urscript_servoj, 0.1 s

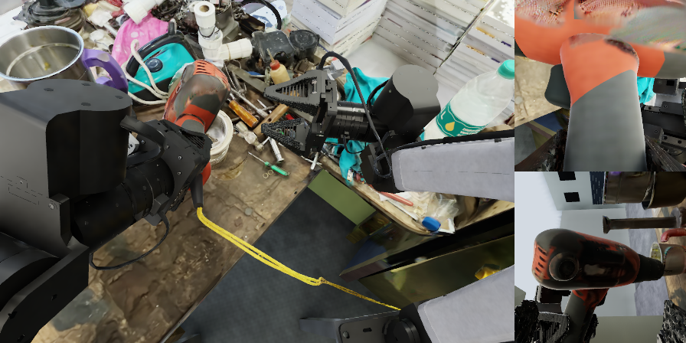R joints 3 100 37 66 -73 95, 344 -49 266, 24 97 0, -4 1 -100, 84. L joints -30 57 52 -34 4 -71, 265 64 300, 63 -45 -63, 34 -57 75, 43. Camera 73 25 633, 43 -10 -90, -14 -99 4
servoj([0.0536, 1.7393, 0.6426, 1.1463, -1.2776, 1.6577]) # right
rq_move(27) # right
servoj([-0.5254, 0.9883, 0.9012, -0.5911, 0.0717, -1.2411]) # left
rq_move(140) # left

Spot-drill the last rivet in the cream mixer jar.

servoj([0.0546, 1.7388, 0.6406, 1.1324, -1.2676, 1.6544]) # right
rq_move(26) # right
servoj([-0.6931, 1.0014, 0.9784, -0.7419, -0.3203, -1.3106]) # left
rq_move(255) # left
